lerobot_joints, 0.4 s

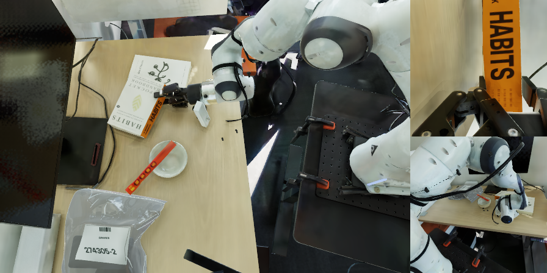R joints -19 57 5 -101 145 122 -83, 746 -78 63, 94 26 -22, 21 6 98, 48. Camera 451 376 950, 10 -37 -93, -97 -25 0
{"j1.pos": -18.6, "j2.pos": 57.3, "j3.pos": 4.8, "j4.pos": -101.5, "j5.pos": 144.9, "j6.pos": 122.0, "j7.pos": -83.2, "grip.pos": 55}

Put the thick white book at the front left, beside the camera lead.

{"j1.pos": -19.1, "j2.pos": 53.5, "j3.pos": 5.1, "j4.pos": -104.2, "j5.pos": 144.7, "j6.pos": 122.2, "j7.pos": -82.5, "grip.pos": 10}
